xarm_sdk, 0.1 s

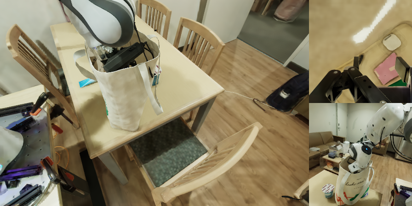R 487 8 157, 26 -22 -94, -94 -29 -19, 60. Camera 358 -417 605, 31 54 -78, 87 -49 1
arm.set_servo_cartesian([486.9, 8.0, 156.9, -168.3, -16.2, -76.3])
arm.set_gripper_position(578)

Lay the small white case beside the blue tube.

arm.set_servo_cartesian([476.2, -0.9, 109.8, -176.9, -15.5, -65.8])
arm.set_gripper_position(580)
